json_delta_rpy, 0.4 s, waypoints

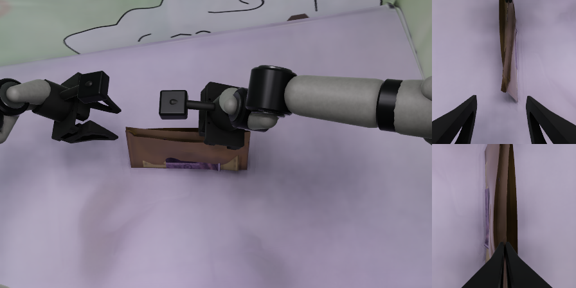R 428 26 115, 10 37 -92, 98 -18 4, 2. L 467 181 121, -17 -73 -66, -98 19 4, 48. Camera 24 71 1092, 36 -6 -93, -16 -99 0

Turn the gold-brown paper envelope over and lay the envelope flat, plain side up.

{"right": {"position": {"x": -0.3, "y": 0.3, "z": 1.9}, "rotation": {"roll": 0.0, "pitch": 0.0, "yaw": 0.1}, "grip": 0.00}, "left": {"position": {"x": -3.1, "y": -10.1, "z": -7.9}, "rotation": {"roll": 0.8, "pitch": -0.1, "yaw": 0.0}}}
